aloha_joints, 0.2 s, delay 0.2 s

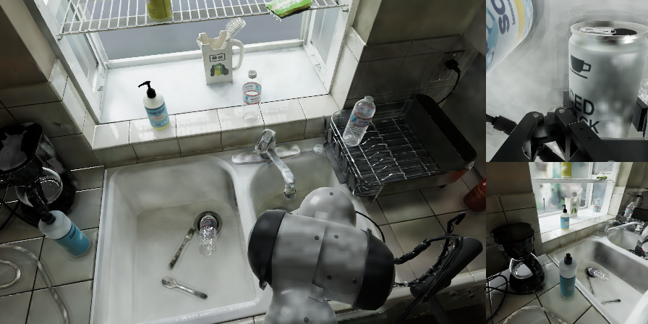R joints -21 30 -9 -133 -12 173 9, 473 -276 -178, 10 -15 -98, 45 89 -9, 57. Camera 61 36 885, 59 -7 -80, -13 -99 -1
[-0.371, 0.528, -0.149, -2.323, -0.203, 3.017, 0.159, 0.65]

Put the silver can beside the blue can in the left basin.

[-0.353, 0.321, -0.158, -2.422, -0.212, 2.902, 0.153, 0.65]
